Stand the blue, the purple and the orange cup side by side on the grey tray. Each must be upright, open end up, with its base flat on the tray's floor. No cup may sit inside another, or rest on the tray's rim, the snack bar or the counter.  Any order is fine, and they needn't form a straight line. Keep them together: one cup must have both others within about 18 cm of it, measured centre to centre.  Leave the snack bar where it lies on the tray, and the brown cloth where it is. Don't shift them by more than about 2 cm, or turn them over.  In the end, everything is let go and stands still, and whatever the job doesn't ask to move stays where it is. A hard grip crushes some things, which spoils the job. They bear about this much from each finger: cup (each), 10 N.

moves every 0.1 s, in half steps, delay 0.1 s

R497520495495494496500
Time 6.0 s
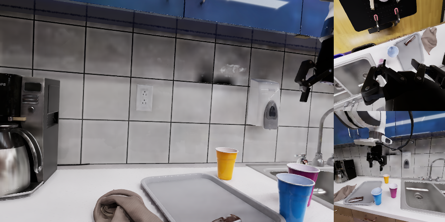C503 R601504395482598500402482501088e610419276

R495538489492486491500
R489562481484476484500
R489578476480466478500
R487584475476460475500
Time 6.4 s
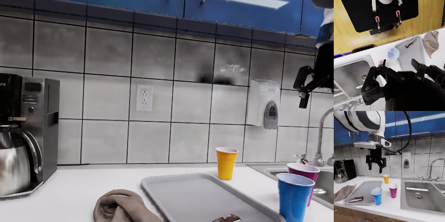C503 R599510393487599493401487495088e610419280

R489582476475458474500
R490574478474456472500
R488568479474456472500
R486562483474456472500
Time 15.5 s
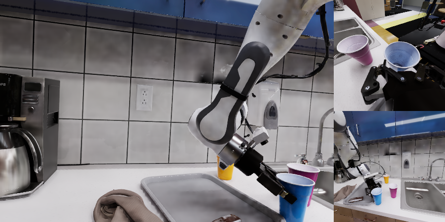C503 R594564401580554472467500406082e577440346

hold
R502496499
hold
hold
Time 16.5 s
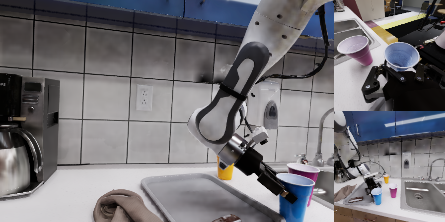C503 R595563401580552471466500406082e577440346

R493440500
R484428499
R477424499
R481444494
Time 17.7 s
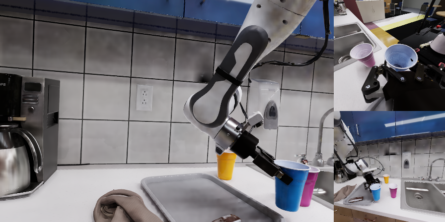C503 R591551402580552471467500406082e578436342

R504500495
hold
R501504502
R499504503
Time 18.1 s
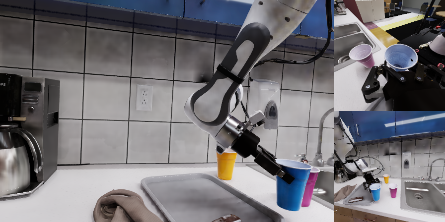C503 R592550400580552471467499406082e578435341

R499504503
R498504504
R498504504
R498504504
R499504506
R499504506
R499504506
R499502503
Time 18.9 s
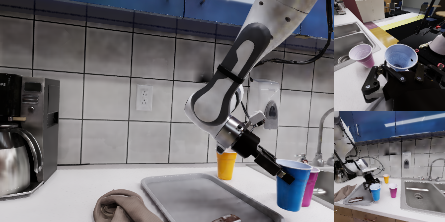C503 R592551401580553471466499406082e579435341

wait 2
R482498505500496500500
R464494508500492500500
R436490510500484500500
R417486513502478499500
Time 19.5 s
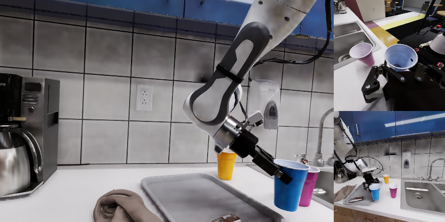C503 R588551401580554473469499405082e578435340

R421486513501478497500
R421490516499474496500
R422494517500472493500
R430508522499472491500
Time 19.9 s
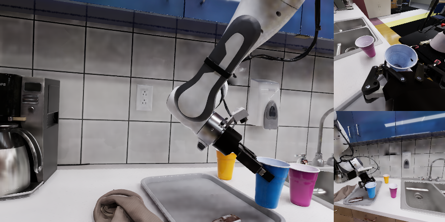C503 R575550402581556483479500402082e574436339

R438522523499474491500
R461522522498480489500
R476530521499484491500
R485532520499488491500
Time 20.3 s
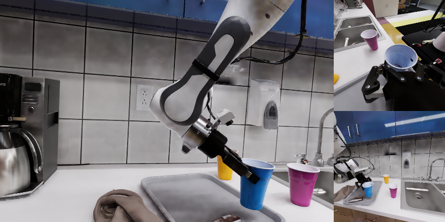C503 R567553402583555490489500401082e571438340

R488532521500490493500
R486530519501490494500
R488526518501490494500
R490516517503492493500
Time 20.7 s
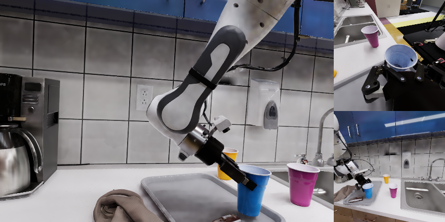C503 R566558403583555492491498400082e569441341

R491514516503494493500
R493514515504494495500
R494518516504494495500
R496518515504496495500
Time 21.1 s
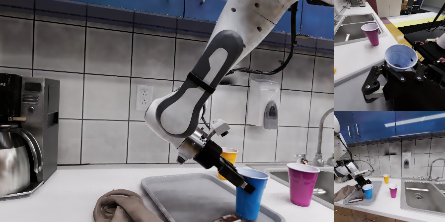C503 R565560403583555492492498400082e568442342

R497514514504496495500
R497510514505496494500
R497506514505496494500
R497504514505496494500
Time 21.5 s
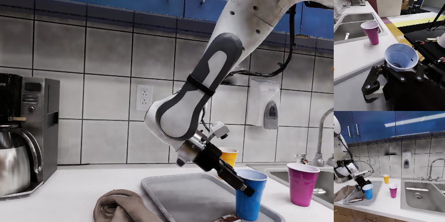C503 R565561403583555492493497400082e567443343

R497502514505496494500
R497502514505496494500
R498502511504498495500
R500502507
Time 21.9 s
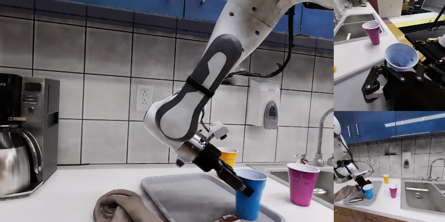C503 R564562404584554494494499400082e567443343

R502500503
R504496502
R503494501
R502494499
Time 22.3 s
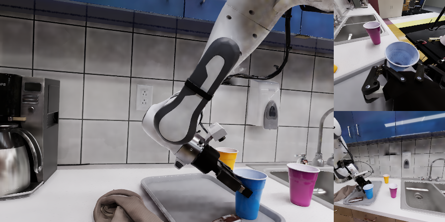C503 R564562405584554495494500400082e566444344

R502494496
R502496496
R502498496
hold
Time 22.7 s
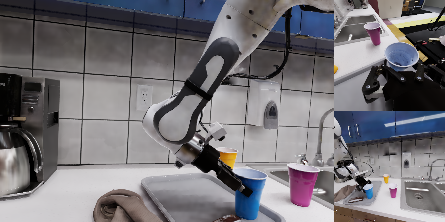C503 R565562405585553495494500400082e566444344

hold
R501498497500500500506
R501498497500500500506
hold
hold
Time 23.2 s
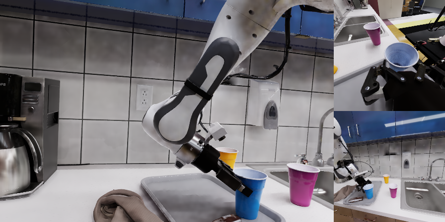C503 R565562405585553495494500400088e566444343

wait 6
R483494500
R464486501
R443470503
R429458503
R440444500
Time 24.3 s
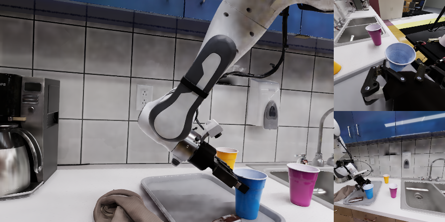C503 R560558406586552497495502400088e565444342

R456434499
R488430504493502505500
R513428508493500505500
R541442518492498506500
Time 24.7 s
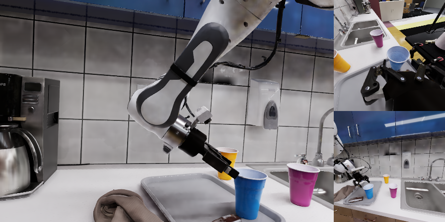C503 R555547407586551498496503400088e564442340

R565454528493498505500
R563474525493498505500
R573492535495496503500
R576506543496492505500
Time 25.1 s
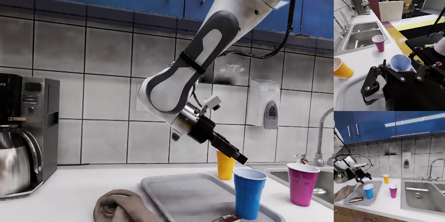C503 R563541410586551495494501400088e568438339

R581512551496490505500
R585520556496488505500
R586522558496488505500
R585526556496488505500
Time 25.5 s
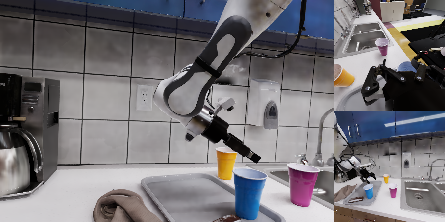C503 R575542418586551497496501400088e572437340

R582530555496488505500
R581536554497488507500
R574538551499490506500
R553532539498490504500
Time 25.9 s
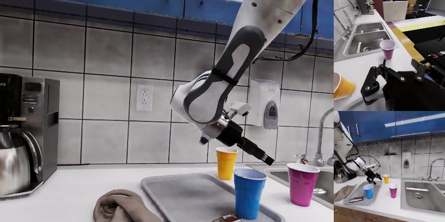C503 R588546425586551500499501400088e575438342

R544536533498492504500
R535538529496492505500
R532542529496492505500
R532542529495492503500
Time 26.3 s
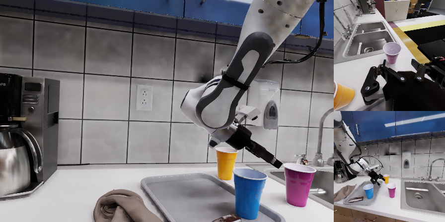C503 R594548428586552501500501400088e577438343

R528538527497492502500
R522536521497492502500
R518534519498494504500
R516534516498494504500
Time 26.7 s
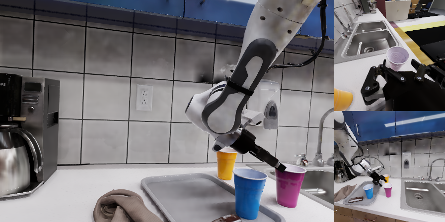C503 R597552429586551502502501400088e578439345

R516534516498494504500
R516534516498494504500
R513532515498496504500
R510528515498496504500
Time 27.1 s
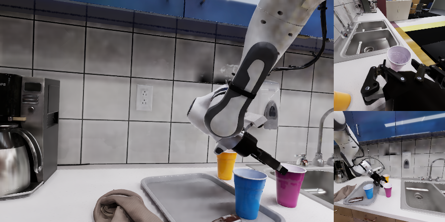C503 R599554430586551502502500400088e578440346

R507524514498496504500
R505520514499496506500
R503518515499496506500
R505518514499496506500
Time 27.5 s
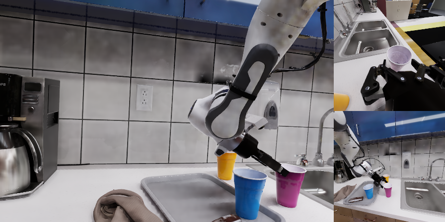C503 R599554430586551502502500400088e578440346

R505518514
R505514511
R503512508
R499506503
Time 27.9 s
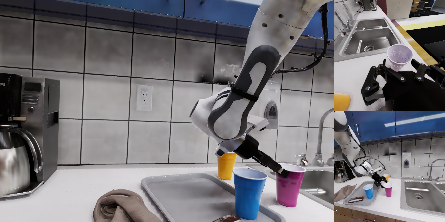C503 R600556432585553503503500400088e578440347

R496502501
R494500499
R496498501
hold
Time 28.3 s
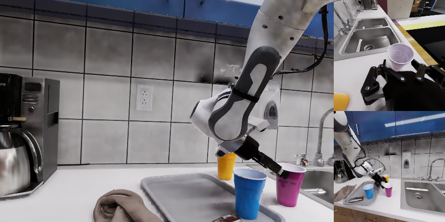C503 R599557432584553503504500400088e579441347

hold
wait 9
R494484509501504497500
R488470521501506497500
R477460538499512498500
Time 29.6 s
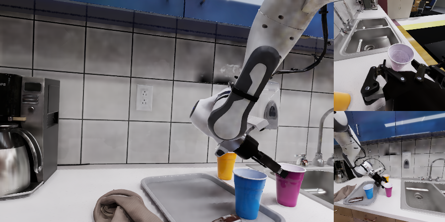C503 R599555433585553503504500400088e578441348

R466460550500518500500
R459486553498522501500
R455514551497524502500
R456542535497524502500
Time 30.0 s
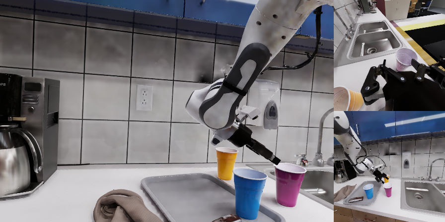C503 R596548441585553498497502400088e577445351

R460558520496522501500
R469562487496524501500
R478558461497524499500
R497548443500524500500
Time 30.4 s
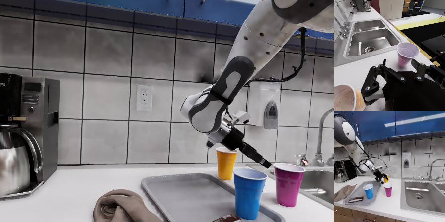C503 R593555442584553490488499401088e575452356

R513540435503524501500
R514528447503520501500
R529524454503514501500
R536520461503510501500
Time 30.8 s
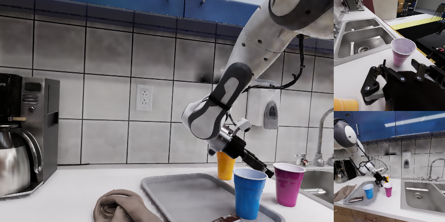C503 R595560436584552484482498402088e575454357

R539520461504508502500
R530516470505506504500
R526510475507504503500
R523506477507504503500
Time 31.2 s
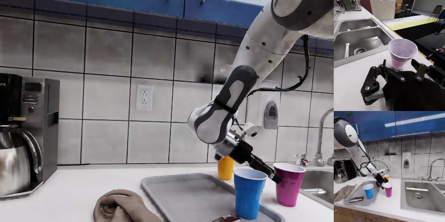C503 R600562433584551481480497402088e576454358

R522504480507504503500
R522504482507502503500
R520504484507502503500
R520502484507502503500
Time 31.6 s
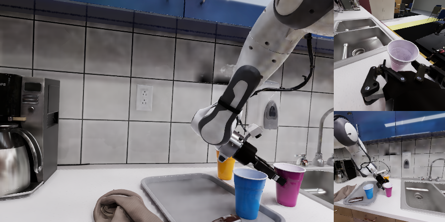C503 R603563432583552480479497402088e577453358

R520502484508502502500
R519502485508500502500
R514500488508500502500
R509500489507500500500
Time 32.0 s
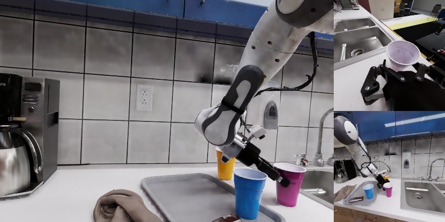C503 R605564431583552480478497402088e578452357

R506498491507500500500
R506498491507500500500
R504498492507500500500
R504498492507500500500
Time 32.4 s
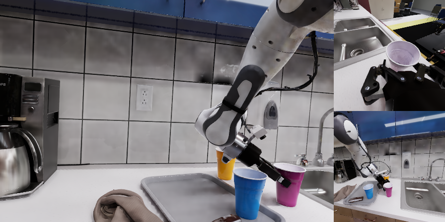C503 R605564431583552480478497402088e578451357

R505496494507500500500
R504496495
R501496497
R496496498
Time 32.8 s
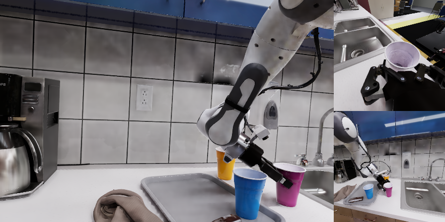C503 R606564430583553481478500402088e579450356

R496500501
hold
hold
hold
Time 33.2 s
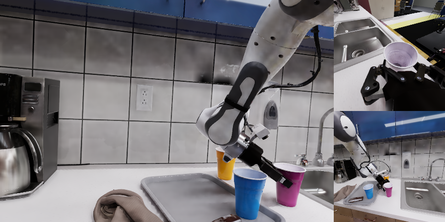C503 R606563430583553482479500402088e578449355

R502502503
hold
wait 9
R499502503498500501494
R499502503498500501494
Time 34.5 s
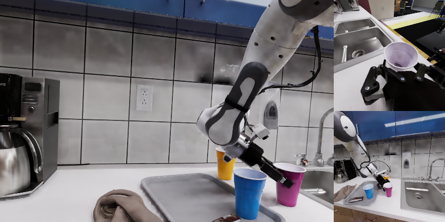C503 R606563430583553482478500402086e578450355

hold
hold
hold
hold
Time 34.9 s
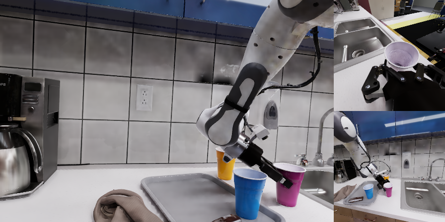C503 R606564430583553482478500402082e578450356

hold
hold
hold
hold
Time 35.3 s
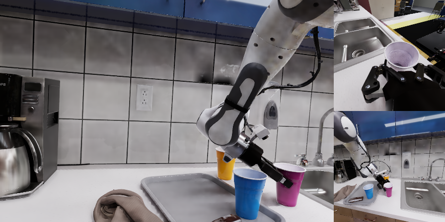C503 R606564430583553482479500402082e578450356

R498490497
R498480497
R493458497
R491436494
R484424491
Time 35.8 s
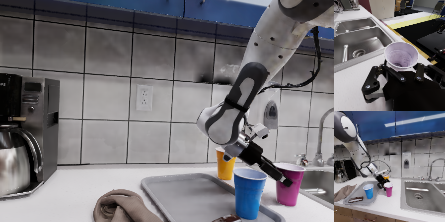C503 R606561432583553482479500402082e578449355

R477420487
R477438484
R483460483
R489478481
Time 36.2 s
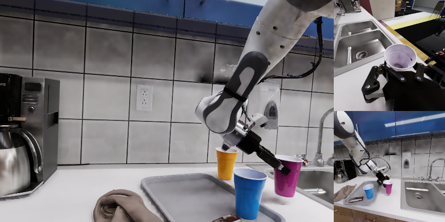C503 R604553433583553483480500402082e579446353

R492486478
R492488478
R492488478
R492490481
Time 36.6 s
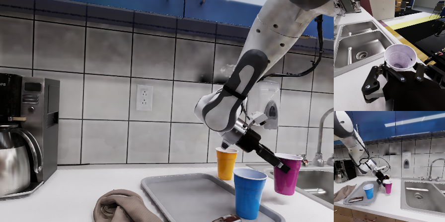C503 R604552432583553482479500402082e579446352

R495492486
R499494491
R503496493
R505498497
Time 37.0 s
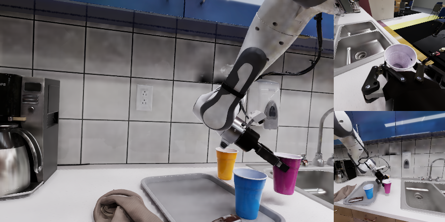C503 R602551430583553481478499402082e579445352

R503500498
hold
hold
R502502503
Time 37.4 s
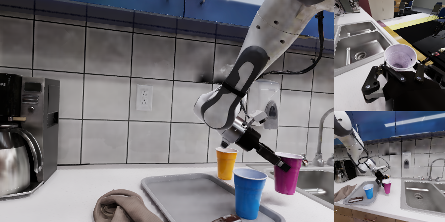C503 R603551430583553481478499402082e579444351

R501502504
R499502503
R498502504
R498502504
R498502504
R498502504
R499504503
R499502503
hold
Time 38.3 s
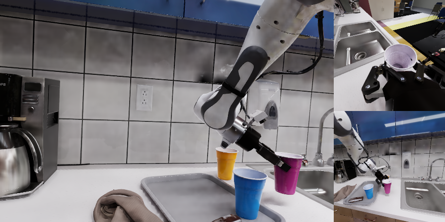C503 R603551430583553481478499402082e578444351

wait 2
R482498502
R465494502500496500500
R438490509500492500500
R418486515502488499500
R419486517499490498500
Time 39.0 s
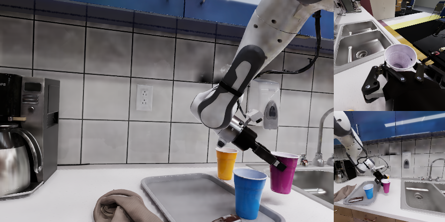C503 R597550431583554485482500402082e577444350

R415486517498488497500
R414488520498488497500
R411490522497486495500
R433494519495488496500
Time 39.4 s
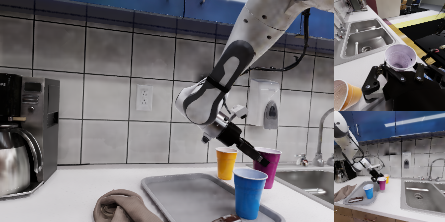C503 R583548433583555492490502401082e572445349

R432494520495488493500
R428494523495486493500
R422494524495484493500
R413496521497482492500
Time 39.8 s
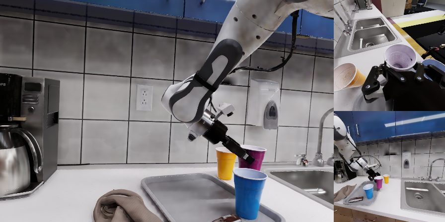C503 R572548435583556498497501400082e568447348

R409496519496480491500
R422504510498482489500
R436512503498484489500
R457530493499486491500
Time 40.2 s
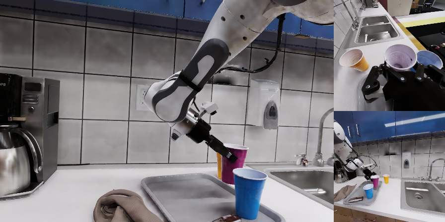C503 R558548434583556505505501400082e564450348

R472540490499488491500
R484536494500492493500
R490538500503494493500
R493538505504494495500
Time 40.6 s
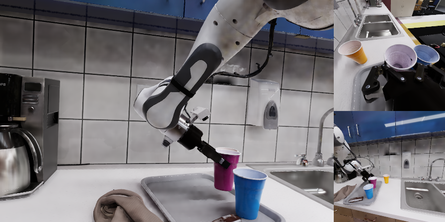C503 R554553431583555507509498400082e561452348

R494536509505494494500
R494534509505494494500
R494530509505496494500
R497522509505496497500
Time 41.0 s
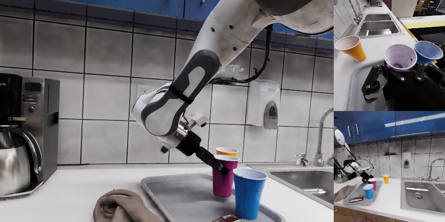C503 R553558431583555508511498401082e560454348

R496520512505496497500
R497520514505496497500
R499522513505498497500
R499524513507498495500
